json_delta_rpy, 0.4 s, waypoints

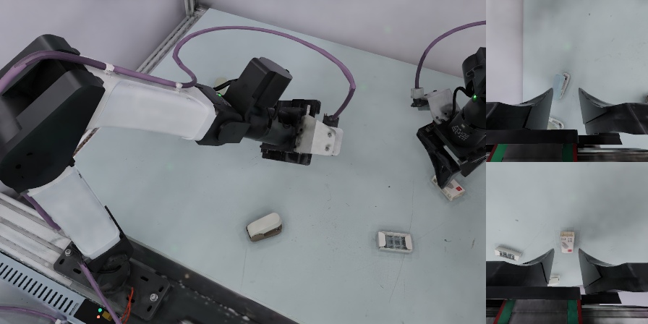R 448 -172 44, 5 8 -100, 81 -59 -1, 53. L 360 115 99, 57 -55 -61, -80 -20 -57, 54. Camera -120 -2 704, 52 25 -82, 44 -90 0

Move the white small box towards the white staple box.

{"right": {"position": {"x": 2.8, "y": -0.2, "z": -16.0}, "rotation": {"roll": 0.0, "pitch": 0.0, "yaw": -0.4}, "grip": 0.65}, "left": {"position": {"x": 0.4, "y": -0.2, "z": 1.3}, "rotation": {"roll": -0.1, "pitch": -0.2, "yaw": 0.0}}}
